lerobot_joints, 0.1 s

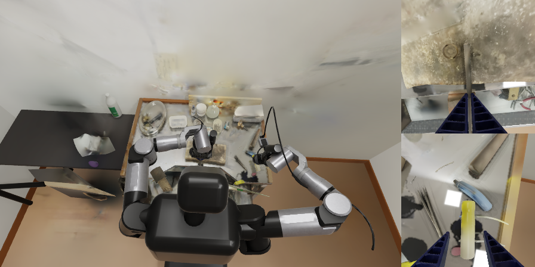R joints -58 -108 54 -124 -89 51 -61, 384 -339 105, 46 10 -88, 23 -97 0, 45. L joints -95 31 -70 -85 84 90 17, 384 -13 54, 11 0 -99, -7 -100 -1, 6. Camera -116 -13 1169, 52 1 -86, 5 -100 2
{"right_j1.pos": -57.6, "right_j2.pos": -107.8, "right_j3.pos": 54.0, "right_j4.pos": -124.1, "right_j5.pos": -88.8, "right_j6.pos": 50.9, "right_j7.pos": -61.3, "right_grip.pos": 44, "left_j1.pos": -94.7, "left_j2.pos": 30.5, "left_j3.pos": -69.5, "left_j4.pos": -84.7, "left_j5.pos": 84.0, "left_j6.pos": 89.5, "left_j7.pos": 17.5, "left_grip.pos": 6}

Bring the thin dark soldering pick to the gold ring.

{"right_j1.pos": -57.7, "right_j2.pos": -108.0, "right_j3.pos": 53.9, "right_j4.pos": -124.2, "right_j5.pos": -88.8, "right_j6.pos": 51.1, "right_j7.pos": -61.3, "right_grip.pos": 45, "left_j1.pos": -94.7, "left_j2.pos": 30.5, "left_j3.pos": -69.5, "left_j4.pos": -84.7, "left_j5.pos": 84.0, "left_j6.pos": 89.5, "left_j7.pos": 17.5, "left_grip.pos": 0}
